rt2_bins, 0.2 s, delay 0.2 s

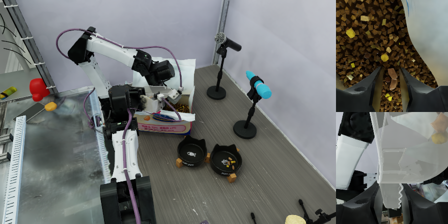R 86 113 312, 47 86 -19, 4 -23 -97, 26. L 231 156 113, 26 -41 -87, -84 -55 1, 22. Camera 8 -529 843, 24 65 -72, 94 -34 0

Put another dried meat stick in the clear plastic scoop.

0 128 128 128 128 128 128 255 128 129 127 128 130 128 247
